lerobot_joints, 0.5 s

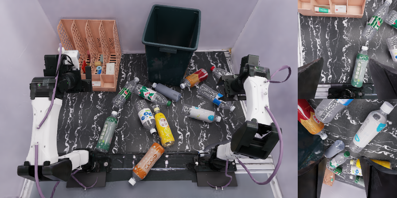R joints -15 82 79 -70 -5 72, 300 -337 211, 32 -2 -95, -95 -7 -32, 62. L joints 0 68 89 -68 0 0, 266 307 315, 70 1 -71, 1 -100 0, 88. Camera -178 13 947, 51 0 -86, 0 -100 0
{"right_j1.pos": -15.0, "right_j2.pos": 82.0, "right_j3.pos": 79.5, "right_j4.pos": -69.8, "right_j5.pos": -4.8, "right_j6.pos": 72.5, "right_grip.pos": 70, "left_j1.pos": -0.1, "left_j2.pos": 67.9, "left_j3.pos": 89.0, "left_j4.pos": -67.6, "left_j5.pos": 0.1, "left_j6.pos": 0.2, "left_grip.pos": 100}

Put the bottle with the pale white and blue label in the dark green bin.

{"right_j1.pos": -22.0, "right_j2.pos": 84.6, "right_j3.pos": 59.5, "right_j4.pos": -65.7, "right_j5.pos": -1.0, "right_j6.pos": 85.3, "right_grip.pos": 70, "left_j1.pos": -0.1, "left_j2.pos": 67.9, "left_j3.pos": 89.0, "left_j4.pos": -67.6, "left_j5.pos": 0.1, "left_j6.pos": 0.2, "left_grip.pos": 100}
